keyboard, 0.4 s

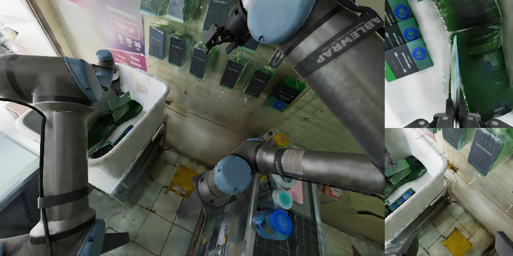R 129 227 515, -20 88 43, 92 2 40, 88. L -379 758 756, -1 100 4, -77 -3 63, 9. Camera 663, 15 80 59, 98 -19 0

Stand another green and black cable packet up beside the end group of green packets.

L> a13 f1 w4 k1 q4 x9
